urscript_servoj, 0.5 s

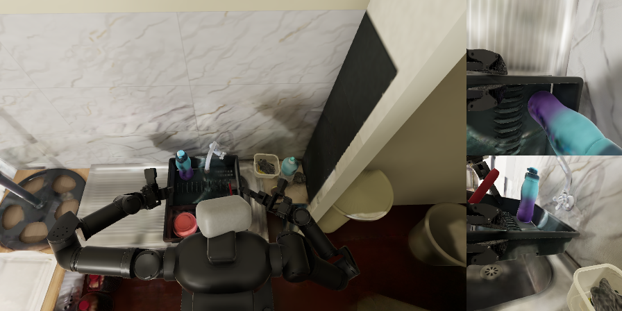R joints 12 -46 9 -121 -111 30 -12, 408 -94 118, 57 73 -38, 2 -48 -88, 17. L joints 73 95 50 -127 119 14 37, 434 281 97, 56 -17 -81, 1 -98 21, 14. Camera -158 -23 1375, 52 -2 -85, -4 -100 1
servoj([0.2100, -0.8101, 0.1504, -2.1126, -1.9299, 0.5152, -0.2122]) # right
rq_move(207) # right
servoj([1.2721, 1.6548, 0.8804, -2.2179, 2.0813, 0.2435, 0.6440]) # left
rq_move(216) # left

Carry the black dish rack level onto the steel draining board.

servoj([0.0733, -0.5813, 0.3788, -2.1420, -1.7835, 0.4489, -0.4033]) # right
rq_move(255) # right
servoj([1.1912, 1.4807, 0.9275, -2.0328, 1.9621, 0.5213, 0.3986]) # left
rq_move(255) # left
